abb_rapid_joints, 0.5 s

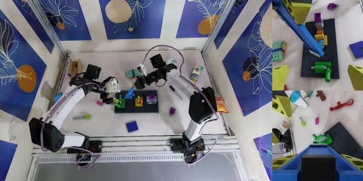R joints 27 100 82 -42 -48 -7, 317 -11 194, -2 82 -58, 73 -38 -57, 60. L joints -21 76 68 -52 36 65, 256 99 211, 15 -69 -71, -98 0 -21, 89. Camera -169 -15 949, 51 1 -86, -2 -100 -2
T_ROB_R: MoveAbsJ [26.7,100.2,82.3,-41.5,-47.6,-7.4], vmax, fine, tool0;
T_ROB_R: g_MoveTo 60.0;
T_ROB_L: MoveAbsJ [-21.4,76.1,67.6,-51.8,36.1,64.8], vmax, fine, tool0;
T_ROB_L: g_MoveTo 89.3;

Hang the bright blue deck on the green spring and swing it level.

T_ROB_R: MoveAbsJ [27.3,95.7,77.0,-31.9,-47.5,-21.9], vmax, fine, tool0;
T_ROB_R: g_MoveTo 19.4;
T_ROB_L: MoveAbsJ [-16.8,93.4,79.8,-52.6,53.4,68.1], vmax, fine, tool0;
T_ROB_L: g_MoveTo 89.5;
